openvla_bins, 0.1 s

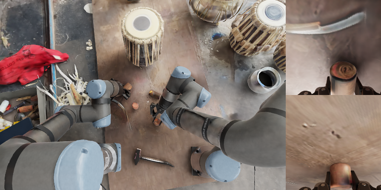R 76 140 963, -30 77 57, 89 44 -13, 35. L -95 -34 1013, 30 -3 95, -69 -70 19, 39. Camera 989, -1 -26 -97

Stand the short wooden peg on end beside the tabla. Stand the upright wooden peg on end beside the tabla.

128 127 126 128 128 128 1 130 126 127 128 128 128 0
